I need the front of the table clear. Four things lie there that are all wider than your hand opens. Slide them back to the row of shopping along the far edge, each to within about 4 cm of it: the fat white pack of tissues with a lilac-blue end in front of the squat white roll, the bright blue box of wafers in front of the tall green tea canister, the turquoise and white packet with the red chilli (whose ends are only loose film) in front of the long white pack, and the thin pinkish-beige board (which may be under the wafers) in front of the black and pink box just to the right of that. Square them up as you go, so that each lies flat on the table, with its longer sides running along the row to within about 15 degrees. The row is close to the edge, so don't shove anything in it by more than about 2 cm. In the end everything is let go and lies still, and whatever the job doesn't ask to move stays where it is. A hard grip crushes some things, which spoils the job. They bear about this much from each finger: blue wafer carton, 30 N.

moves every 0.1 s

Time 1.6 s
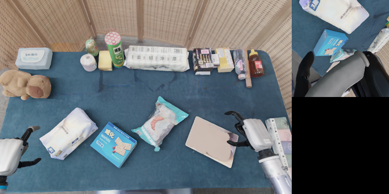C569 R580670283427566517487462591097e616594205 L408666269554577533499461592099e382587198

R492506498501494497473
R483511496502487495472
R480514496504485493477
R483514497506486492488
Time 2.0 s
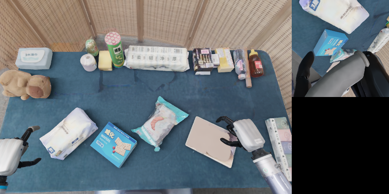C569 R573675281430571508469460586060e615598207 L408666269554577533499461592099e382587198

R482514497506485492482
R483514497506485491487
R482514497506486491481
R481514497505486491486
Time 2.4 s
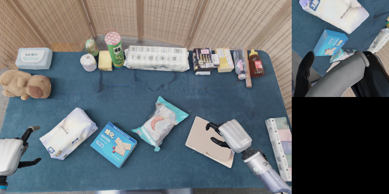C569 R565681280438579499446458573031e613603212 L408666269554577533499461592099e382587198

R480514497503486490482
R479514497502486490487
R478515495499485490485
R479516495498485490490
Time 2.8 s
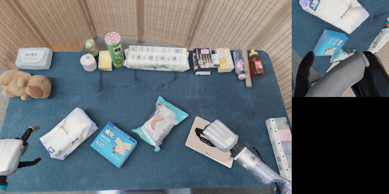C569 R557686278451587489427466559000e610603219 L408666269554577533499461592099e382587198

R480515496496486490500
R480514496493486490500
R480513496492486490500
R481513496492487491500
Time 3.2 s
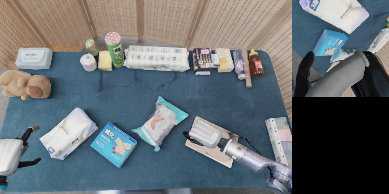C569 R548692276467590472413482546000e604599229 L408666269554577533499461592099e382587198

R482513496490487492500
R484513497490487492500
R484513498491486492500
R486512498492487493500
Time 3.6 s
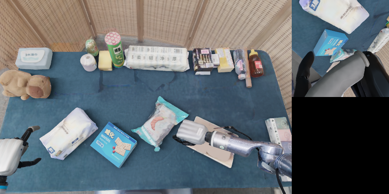C569 R541697274483587453405497530000e594596239 L408666269554577533499461592099e382587198

R492508501496492495500
R493506501498495497500
R492507498497496498500
R491506498497496498500
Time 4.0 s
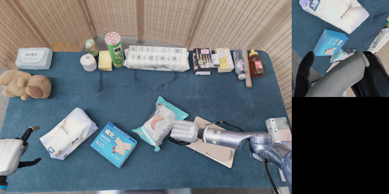C569 R537700274490585448403502523000e588597244 L408666269554577533499461592099e382587198

R494505499498497498500
R494505499498498499500
R495505498498498499500
R495504499498497499500
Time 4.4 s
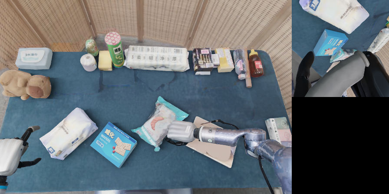C569 R535702273492583445402505521000e585598245 L408666269554577533499461592099e382587198

R495504499499497499500
R497502500
hold
hold
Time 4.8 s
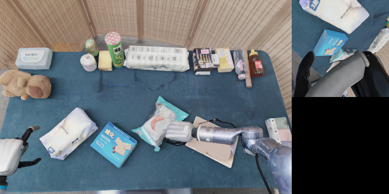C569 R534702273494583444402505519000e584600246 L408666269554577533499461592099e382587198

hold
R500510501 L504503498499503500484
R499519503 L508507495498506500484
R500526502 L511510493497509501487
R501528503 L512510493496510501494
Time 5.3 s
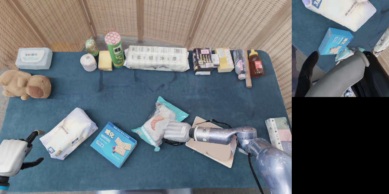C569 R533710274494583444402505518000e582607246 L411669267557578525507464593080e383587199

R498526505 L512510493496510501491
R495522508 L511509494497510501493
R490511510500503500500 L511509493497511501491
R487504510500506500500 L511509493497511502494
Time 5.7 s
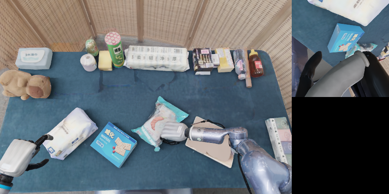C569 R531718275494582444402506519000e579616246 L415672265559579515519468593068e383587201

R480499510500511500500 L511510493497511502491
R477499506500515500500 L511509494497511501493
R473499504499517501500 L511510494497511501491
R471500503497518501500 L512510493497510501493
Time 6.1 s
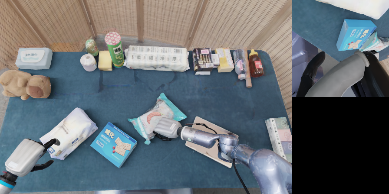C569 R521717281482584449409506542000e581614245 L420676262559581501536473589053e383587205

R473500507498519501500 L512510493496510501490
R474499509498518501500 L512510493496511501493
R475498509497517502500 L512510493497511502489
R481497505498511503500 L508507495498506501492
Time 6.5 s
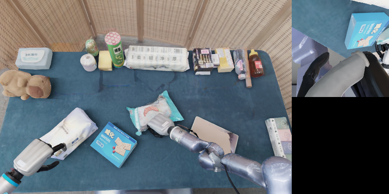C569 R513718286470584454422506562000e584620241 L425679260557582490548477585037e384588209

R480497507498513503500 L508507495498506501500
R480499515499517501500 L510509493497509501490
R477499518501517500500 L514511492496511501490
R480499520501516500500 L514512492496511502485
